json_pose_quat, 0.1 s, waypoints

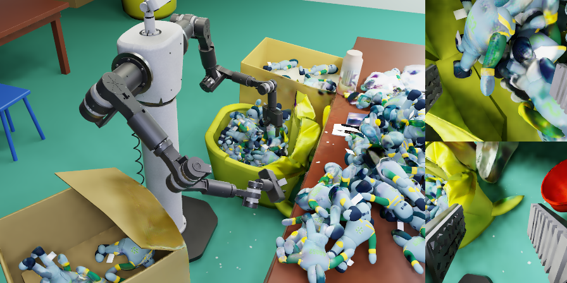R 599 -19 490, 24 77 -59, 60 -59 -53, 46. L 445 505 429, 11 -7 -99, -74 66 -13, 80. Camera 824 -1538 1767, -28 78 -56, 94 34 0
{"right": {"position": [0.599, -0.019, 0.490], "rotation": [0.380, -0.858, -0.242, -0.247], "gripper": 0.046}, "left": {"position": [0.445, 0.505, 0.429], "rotation": [0.035, -0.409, 0.910, -0.055], "gripper": 0.080}}

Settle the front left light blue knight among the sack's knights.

{"right": {"rotation": [0.382, -0.858, -0.242, -0.245], "gripper": 0.045}, "left": {"position": [0.442, 0.510, 0.449], "rotation": [0.020, -0.443, 0.895, -0.051]}}
